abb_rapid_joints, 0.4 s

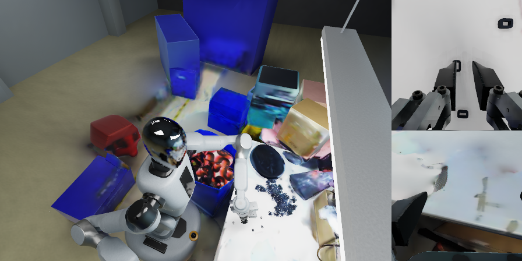R joints -119 72 71 135 26 -28 -32, 300 -337 179, 80 21 -57, 24 -97 -1, 98. L joints -13 -56 77 -103 -147 -12 -73, 436 123 29, 23 11 -97, 42 -91 0, 20. Camera 309 -410 1347, -26 64 -72, 93 38 0
T_ROB_R: MoveAbsJ [-119.3,72.3,70.9,135.3,25.5,-28.1,-32.2], vmax, fine, tool0;
T_ROB_R: g_MoveTo 98.4;
T_ROB_L: MoveAbsJ [-13.5,-55.7,76.6,-103.0,-146.6,-11.8,-73.4], vmax, fine, tool0;
T_ROB_L: g_MoveTo 20.0;

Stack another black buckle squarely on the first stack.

T_ROB_L: MoveAbsJ [-13.0,-55.2,76.9,-104.3,-146.2,-12.9,-73.4], vmax, fine, tool0;
T_ROB_L: g_MoveTo 19.7;
